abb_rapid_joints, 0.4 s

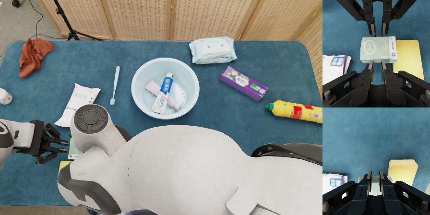R joints 19 24 32 -131 3 165 88, 352 219 84, -1 31 -95, -100 -2 1, 14. L joints 7 0 14 -156 -43 138 102, 354 306 87, 4 -48 -88, -100 -2 -4, 15. Camera 215 -31 826, 37 1 -93, 2 -100 0
T_ROB_R: MoveAbsJ [18.6,23.8,31.6,-131.5,2.7,164.9,87.9], vmax, fine, tool0;
T_ROB_R: g_MoveTo 13.9;
T_ROB_L: MoveAbsJ [7.0,-0.3,14.0,-155.5,-43.2,137.9,102.3], vmax, fine, tool0;
T_ROB_L: g_MoveTo 14.5;

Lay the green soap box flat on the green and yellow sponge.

T_ROB_R: MoveAbsJ [23.4,19.7,33.8,-138.0,4.7,170.8,93.4], vmax, fine, tool0;
T_ROB_L: MoveAbsJ [11.6,-8.9,17.3,-164.6,-35.4,135.6,102.3], vmax, fine, tool0;
T_ROB_L: g_MoveTo 14.4;
